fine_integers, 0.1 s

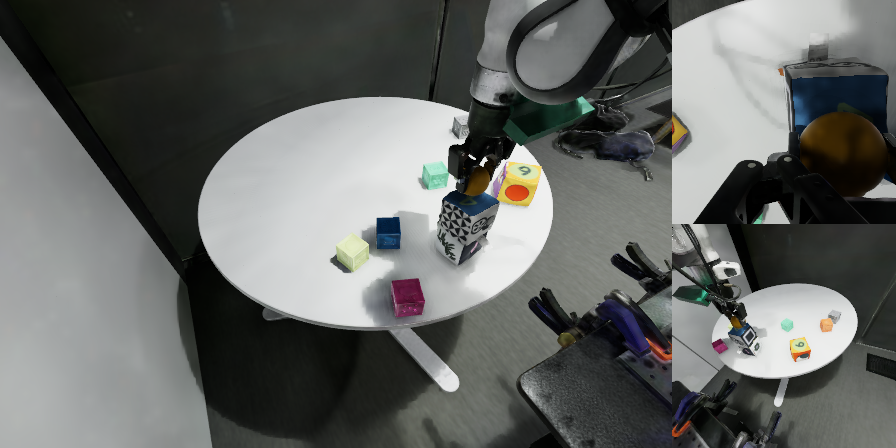R 484 140 195, -1 2 -100, -3 100 2, 56. Camera 139 553 602, 66 -24 -71, -42 -90 -8
48420,13979,19455,513,-31361,-262,5610

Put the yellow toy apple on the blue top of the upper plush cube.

47520,14404,19132,434,-31376,46,1570
